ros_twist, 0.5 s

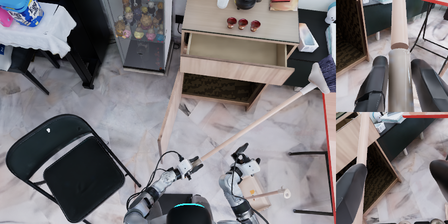R 286 -298 886, 68 -68 -28, -73 -61 -32, 68. L 273 -97 757, 46 -85 -24, -86 -50 12, 22. Camera 75 39 1869, 37 1 -93, 0 -100 -1

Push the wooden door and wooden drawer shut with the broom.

right_twist: {linear: {x: 0.028, y: 0.019, z: 0.003}, angular: {x: 0.03, y: -0.03, z: -0.01}}
right_gripper: {position: 0.069}
left_twist: {linear: {x: 0.002, y: -0.027, z: 0.000}, angular: {x: 0.03, y: 0.03, z: -0.05}}
left_gripper: {position: 0.000}
